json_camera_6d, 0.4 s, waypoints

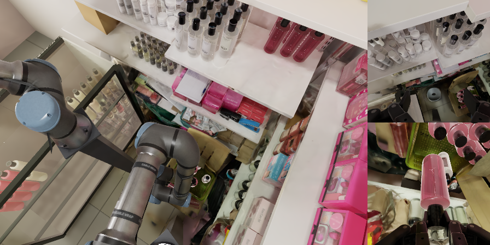R 63 369 1191, 68 37 63, 17 -92 36, 28. L -211 -374 515, 35 5 94, 65 70 -28, 88. Camera 645, 0 -37 -93
{"right": {"position": [0.063, 0.369, 1.191], "rotation": [-0.713, 0.139, 0.688, 0.170, -0.917, 0.362], "gripper": 0.028}, "left": {"position": [-0.211, -0.374, 0.515], "rotation": [0.673, -0.709, -0.212, 0.652, 0.703, -0.283], "gripper": 0.088}}

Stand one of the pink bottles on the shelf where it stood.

{"right": {"position": [0.082, 0.231, 1.143], "rotation": [-0.774, 0.218, 0.594, 0.038, -0.921, 0.387], "gripper": 0.000}, "left": {"position": [-0.211, -0.374, 0.515], "rotation": [0.673, -0.709, -0.212, 0.652, 0.703, -0.283], "gripper": 0.088}}
